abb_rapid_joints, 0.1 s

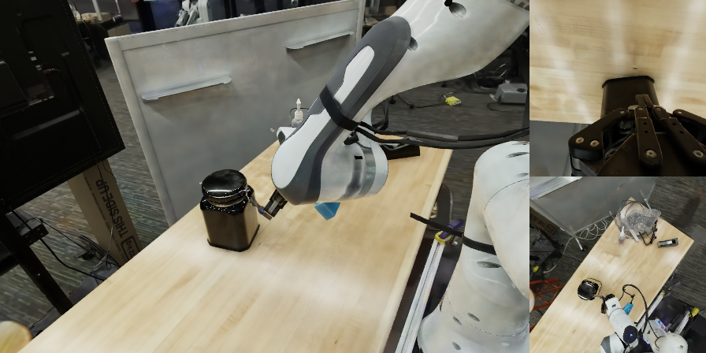R joints 15 -15 -9 -170 42 184 -43, 423 -12 115, 46 4 -89, -10 100 0, 0. Camera 112 421 599, 48 -66 -58, -83 -55 -6
MoveAbsJ [15.3,-15.1,-8.8,-169.8,41.6,184.4,-42.8], vmax, fine, tool0;
g_MoveTo 0.2;

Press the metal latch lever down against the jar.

MoveAbsJ [22.4,-8.9,-14.3,-163.7,50.2,184.9,-50.4], vmax, fine, tool0;
